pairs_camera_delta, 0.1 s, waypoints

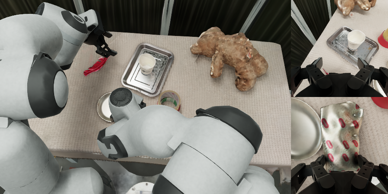R -72 132 1074, 1 41 91, 90 40 -19, 75. L -137 -217 1073, 60 15 78, 27 89 -38, 85. Camera 1069, 2 -39 -92

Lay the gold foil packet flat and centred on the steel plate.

R: position x=-2 y=-12 z=-22 rotation rx=+0.1 ry=+0.1 rz=-0.1 grip=-40 | L: position x=+0 y=+1 z=-3 rotation rx=+0.2 ry=-0.3 rz=-0.4
